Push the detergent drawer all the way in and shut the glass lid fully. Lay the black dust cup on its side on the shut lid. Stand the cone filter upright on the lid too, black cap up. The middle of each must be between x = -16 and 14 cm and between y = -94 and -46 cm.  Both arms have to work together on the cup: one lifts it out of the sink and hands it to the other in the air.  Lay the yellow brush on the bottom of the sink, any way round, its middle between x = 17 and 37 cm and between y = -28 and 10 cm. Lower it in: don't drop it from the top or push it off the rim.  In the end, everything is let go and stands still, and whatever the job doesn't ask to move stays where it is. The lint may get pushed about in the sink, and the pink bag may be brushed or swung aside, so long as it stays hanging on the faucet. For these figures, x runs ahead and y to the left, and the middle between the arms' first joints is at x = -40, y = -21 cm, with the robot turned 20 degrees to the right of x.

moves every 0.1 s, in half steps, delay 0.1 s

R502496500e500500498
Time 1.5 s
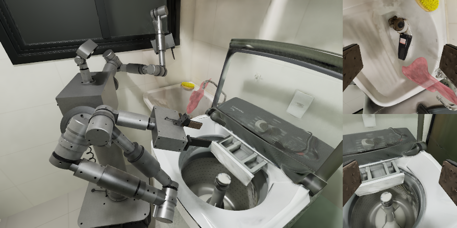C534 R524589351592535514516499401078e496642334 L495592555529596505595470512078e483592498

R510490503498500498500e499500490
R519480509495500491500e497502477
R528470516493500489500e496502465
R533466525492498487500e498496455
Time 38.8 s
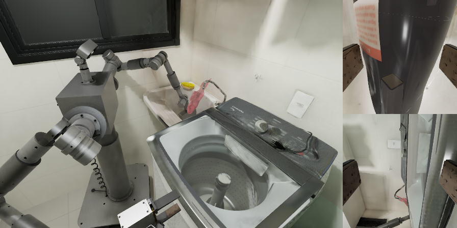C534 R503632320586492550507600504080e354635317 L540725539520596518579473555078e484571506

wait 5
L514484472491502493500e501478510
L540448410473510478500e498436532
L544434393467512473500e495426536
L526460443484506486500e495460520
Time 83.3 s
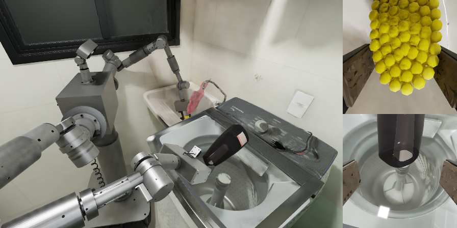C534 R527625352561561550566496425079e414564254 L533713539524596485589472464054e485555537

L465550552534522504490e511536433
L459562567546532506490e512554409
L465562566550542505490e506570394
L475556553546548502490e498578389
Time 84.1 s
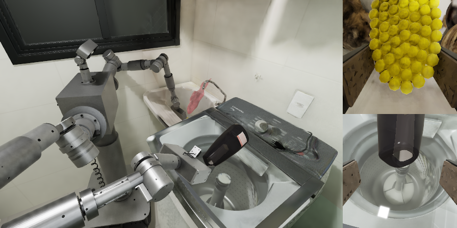C534 R527625352561561550566496425079e414564254 L524733555527593523557504418054e485577506

L495512493506514503490e493518479
hold
hold
hold
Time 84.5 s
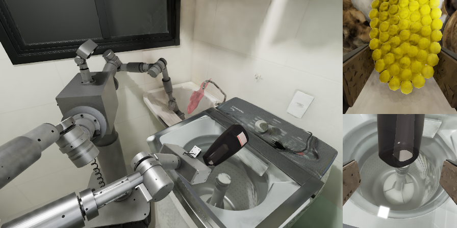C534 R527625352561561550566496425079e414564254 L522735554527593524552508415054e483581501

hold
L500500500500500500518
L500500500500500500518
L500500500500500500512
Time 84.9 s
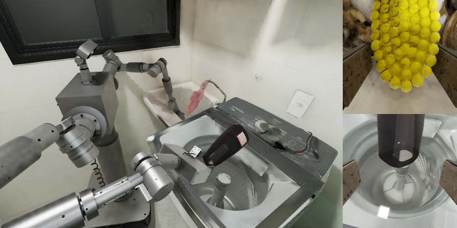C534 R527625352561562550566496425079e414564254 L522735554527593524552508415072e483581501

hold
hold
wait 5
L511472489496496497500e499470504
L527422467490488497500e493418507
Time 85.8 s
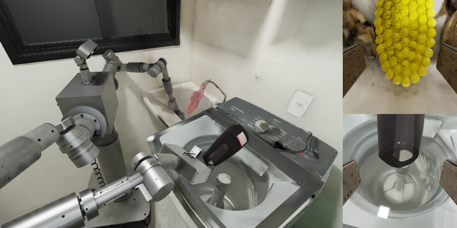C534 R527625352561562550566496425079e414564254 L523733554526593524553507415072e483578501

L532410460488488496500e487408504
L521450475494494497500e492452501
L507488493
hold
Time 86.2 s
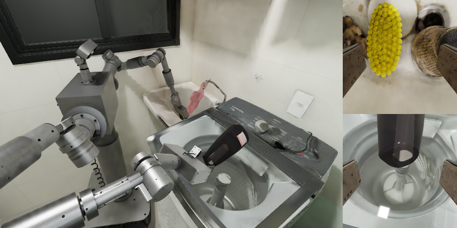C534 R527625352561562550566496425079e414564254 L528721549527594521557502418072e481567502

hold
hold
L515482476498506498500e493482493
L542446429496516497500e478450483
L549434416494518497500e474442480
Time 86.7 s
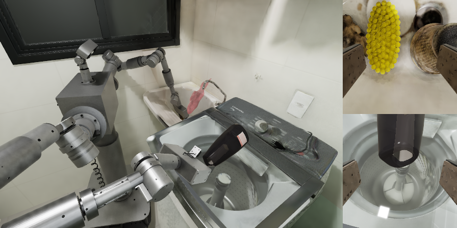C534 R527625352561562550566496425079e414564254 L530717543528594519553502415072e480565501

L530462454497510496500e485468490
L507490491
hold
hold
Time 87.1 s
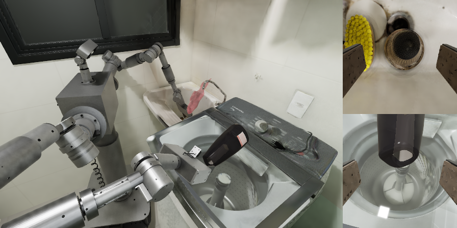C534 R527625352561562550566496425079e414564254 L535712536531594516549498413072e478560499

hold
L514538502502506498500e511540495
L533608496507518495500e524612487
L525626491506520497500e520630486
L501572496502510500500e509570495
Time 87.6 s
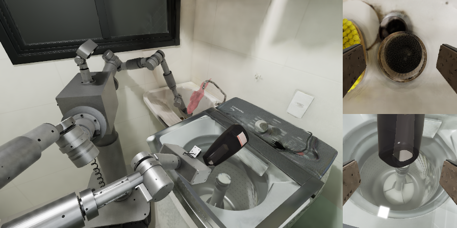C534 R527625352561562550566496425079e414564254 L539729535535593515540500409072e480571498

L494518501
hold
hold
hold
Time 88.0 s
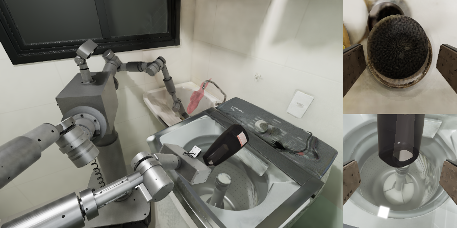C534 R527625352561562550566496425079e414564254 L539731535535593515540500408072e481578498

L502500500500500500494
L500500500500500500494
L500500500500500500488
L500500500500500500488
L500500500500500500488
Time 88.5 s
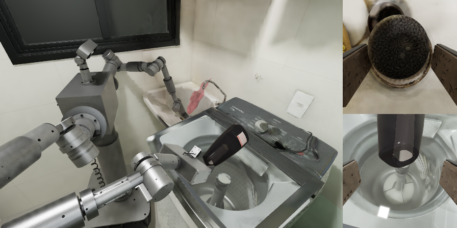C534 R527625352561562550566496425079e414564254 L539731535535593515540500408057e481578498

L500500500500500500488
L500500500500500500488
L500500500500500500494
L500500500500500500494
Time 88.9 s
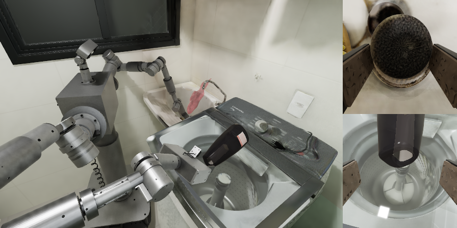C534 R527625352561562550566496425079e414564254 L539731535535593515540500408056e481578498

L500500500500500500494
L500502500500500500504
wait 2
L491470505e496470497
L472418510e488414502
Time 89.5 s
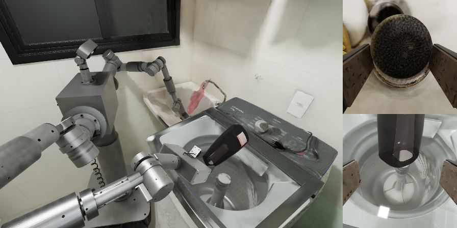C534 R527625352561562550566496425079e414564254 L538729535535593515540500408056e481574498

L471406508e483402506
L490452499e490450503
L500488498
hold
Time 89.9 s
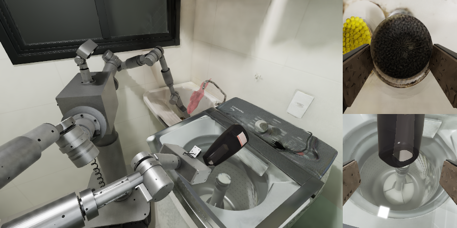C534 R527625352561562550566496425079e414564254 L534716538535592515540500408056e479563499

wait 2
L499498506500498500500e500498502
L499492520500490502500e501494508
L497484540499480504500e504486517
L494474560499470508500e505480525
L489468571499462510500e506474533
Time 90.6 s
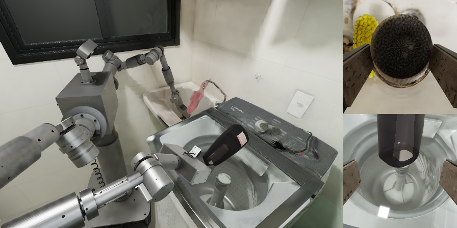C534 R527625352561562550566496425079e414564254 L532714545529594519551502414056e480561502

L480462576494454511500e505470539
L470456577492452513500e504466545
L463454570488444515500e503464551
L458452561484444516500e503464557
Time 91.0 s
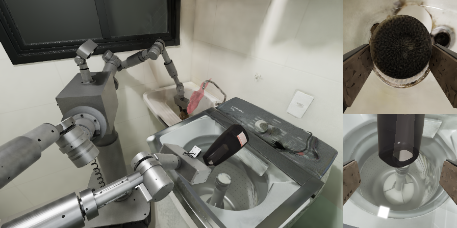C534 R527625352561562550566496425079e414564254 L526706561511597522578505438056e480554511

L454448546480442516500e500464559
L454444530474442515500e496464560
L458442515470442514500e496466562
L463438503468446514500e494468562
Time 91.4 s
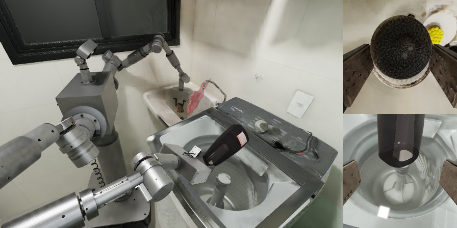C534 R527625352561561550566496425079e414564254 L516694568493600505597508476056e480547523

L471436494466452512500e492472559
L479434487464454509500e490474557
L488434484465460507500e489478553
L492436485467466506500e490482547
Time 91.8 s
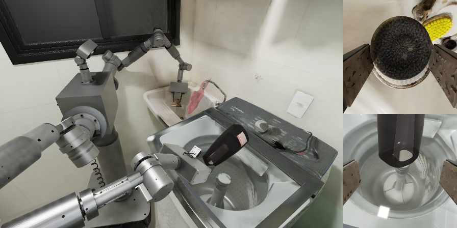C534 R527625352561561550566496425079e414564254 L511680565488596476599514506056e478542535

L496442487471472504500e491484541
L499450490477478503500e492488533
L501462492484484502500e493492523
L503478496490492501500e496496516
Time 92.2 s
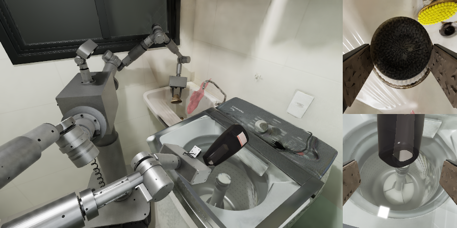C534 R527625352561562550566496425079e414564254 L510670563491590458596519520056e476539541

L502492500e499500508
hold
hold
hold
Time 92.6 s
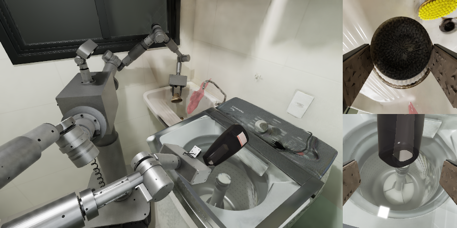C534 R527625352561562550566496425079e414564254 L510669563492589456596519521056e476538542

hold
L506494501e501500496
L526472503501502496500e502502482
L552442505503506492500e503504460
L575412500506510489500e504508440
L587386483506518487500e502512426
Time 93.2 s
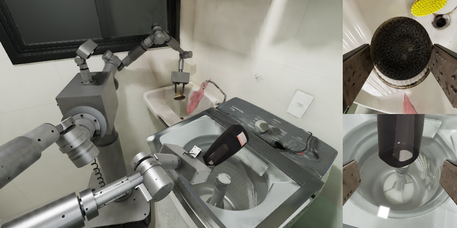C534 R527625352561562550566496425079e414564254 L518660563494590457597516519056e476539537

L590364461506526485500e501518415
L584348432508534485500e496522405
L564346399511540489500e491528400
L540348368513548494500e485532397
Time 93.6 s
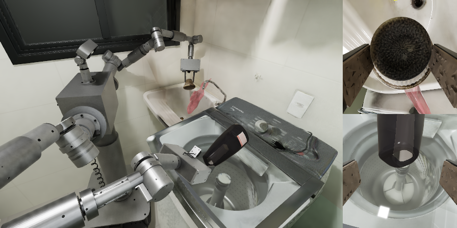C534 R527625352561562550566496425079e414564254 L538626550495593464600504496056e475544516

L510364348514554500500e483538401
L482384342518556504500e478540406
L460408347521554509500e475540414
L446434362521548511500e475538426
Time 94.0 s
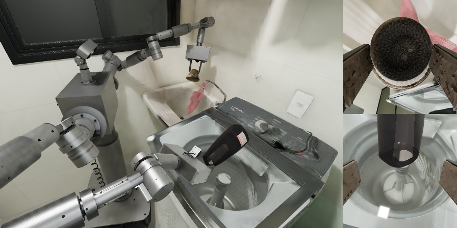C534 R527625352561562550566496425079e414564254 L537602521483596477592507462056e472550499

L444454386519540513500e478534441
L452472419517530512500e483526459
L470486454511518508500e489516476
L488496482504506503500e495506489
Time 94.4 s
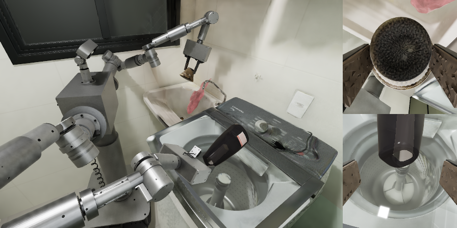C534 R527625352561562550566496425079e414564254 L526593498471596496577521440056e468556488

hold
hold
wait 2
L502500498500502498500e500500500
L513500496501508496500e502500502
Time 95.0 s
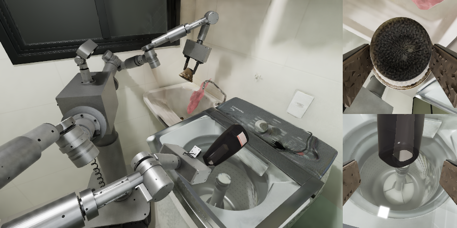C534 R527625352561562550566496425079e414564254 L526593498471596496577521439056e467557487

L530502490501514492500e505498509
L543504481504522486500e507500509
L554502475504528484500e509502511
L563502466505534480500e512500516
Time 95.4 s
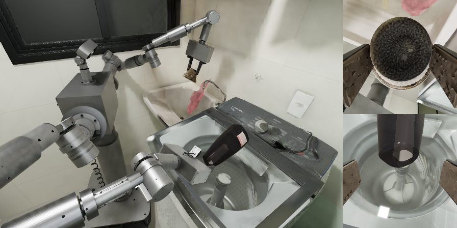C534 R527625352561562550566496425079e414564254 L534593494479598502569517429056e469557489

L568504457503540478500e512500516
L572506443503546478500e514500520
L572506431505550476500e515500524
L567506420505552476500e515502522
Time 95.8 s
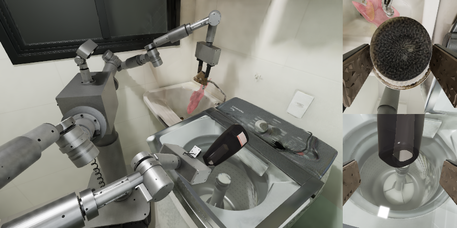C534 R527625352561562550566496425079e414564254 L550594483498600509544509411057e471557493

L560510409503556476500e515502526
L550512396501560478500e515504524
L536520392503560478500e515502526
L521522388503560480500e515504526
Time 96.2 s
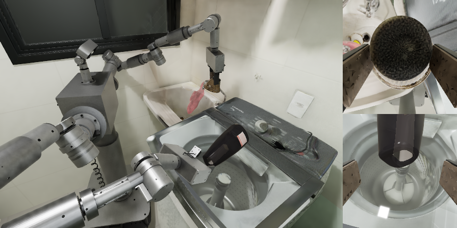C534 R527625352561562550566496425079e414564254 L560596460519598507503506400057e475557499

L502526379500562482500e515504524
L484532379500562484500e514504528
L469538385500560488500e513504526
L454542389499558490500e511504524
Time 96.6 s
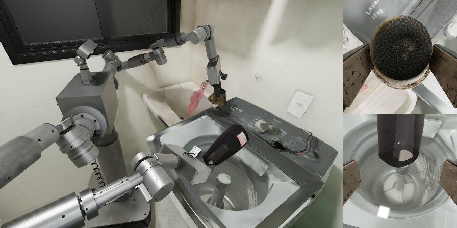C534 R527625352561561550566496425079e414564254 L558602435532595495459509409057e478558505

L439546399499556490500e512504528
L429548410499554492500e512504530
L425546424499548496500e509504525
L424544436496542497500e509502521
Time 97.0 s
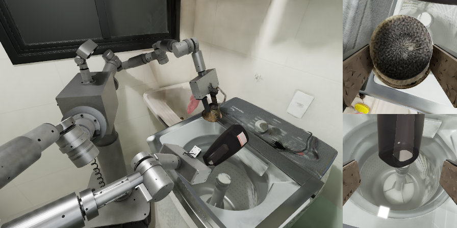C534 R527625352561561550566496425079e414564254 L543612415533593481427512432057e480559510

L424540448496538497500e507502521
L433536461498532498500e506502517
L443530470498526500500e505502511
L458522480500518500500e503502508
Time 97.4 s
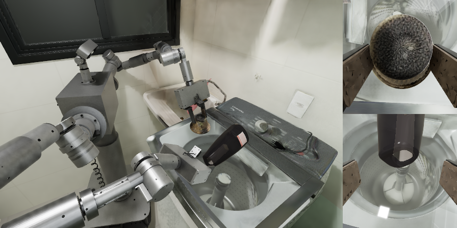C534 R527625352561561550566496425079e414564254 L528619405528592472413511452057e481559513

L475512491500510500500e502502502
L491506495e502502502
hold
hold
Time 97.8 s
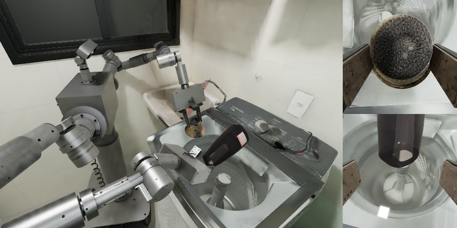C534 R527625352561561550566496425079e414564254 L525621404526592470411511455057e482559514

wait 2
L502514500e502506502
L504538503500502500500e507518505
L505546505500504500500e509522507
L504526503e504512503
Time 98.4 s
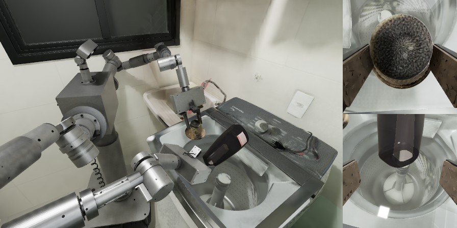C534 R527625352561561550566496425079e414564254 L526627404525592470410511457057e482561515

L500506500
hold
hold
hold
L500500500500500500522
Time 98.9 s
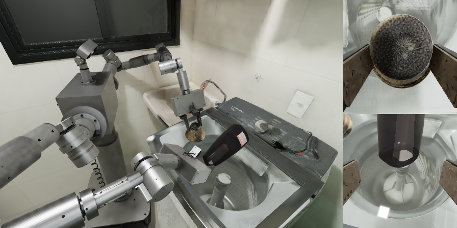C534 R527625352561562550566496425079e414564254 L526628405525592470410511457057e483563515

L500500500500500500522
L500500500500500500509
hold
hold
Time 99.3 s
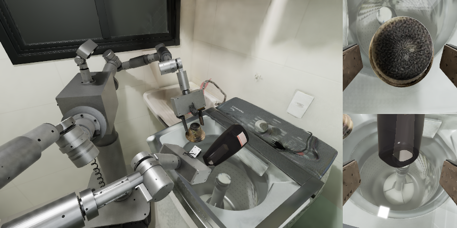C534 R527625352561562550566496425079e414564254 L526628405525592470410511457079e483561516

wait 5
L493472509e497486508
L479418525e493460523
L476404529e490454527
L488448515e494474513
L496486501
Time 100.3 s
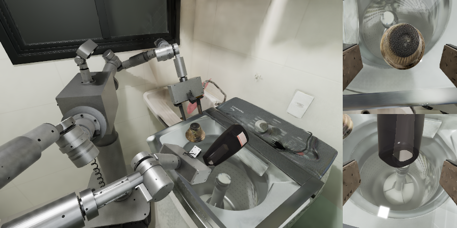C534 R527625352561562550566496425079e414564254 L523613409527591469410512458079e482556519

hold
hold
hold
hold
